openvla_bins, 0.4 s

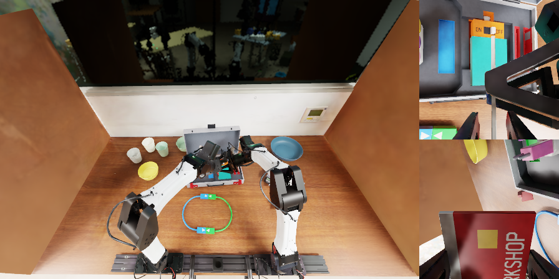R 44 136 837, -92 32 24, 40 79 46, 54. L 26 137 802, 31 20 93, 92 -31 -24, 21. Camera 878, -2 -68 -74

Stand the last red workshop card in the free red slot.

127 128 128 127 127 127 136 129 128 128 127 128 127 0
